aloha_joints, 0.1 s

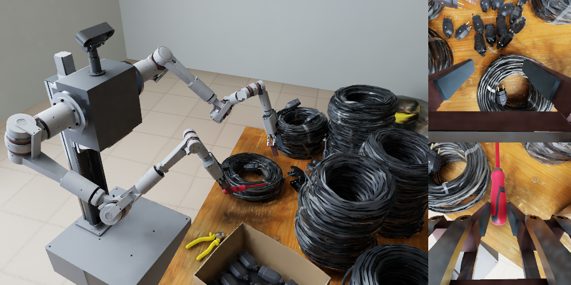R joints 156 -98 -123 -72 34 102 2, 624 46 161, 34 33 -88, 69 -72 0, 28. L joints -136 -74 123 -97 -27 110 -41, 715 361 180, 34 3 -94, 9 -100 0, 78. Torso joints 515. Base. Camera 1108 -938 1133, -40 72 -56, 87 49 0
[-2.368, -1.298, 2.154, -1.696, -0.465, 1.928, -0.712, 1.00, 2.723, -1.719, -2.143, -1.265, 0.598, 1.779, 0.035, 0.35, 0.515, 0.000, 0.000, 0.000]

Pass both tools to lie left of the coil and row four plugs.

[-2.378, -1.310, 2.159, -1.674, -0.473, 1.929, -0.753, 1.00, 2.723, -1.719, -2.143, -1.265, 0.598, 1.779, 0.035, 0.00, 0.515, 0.000, 0.000, 0.000]
